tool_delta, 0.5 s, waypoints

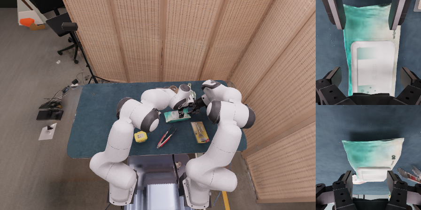R 271 1166 678, -75 64 -16, 21 0 -98, 52. L 195 1175 656, -1 100 -1, 22 -1 -97, 85. Camera 1242, 2 85 53, 100 -2 0

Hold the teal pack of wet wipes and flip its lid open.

R502500502500500501501 L503498499501501501500
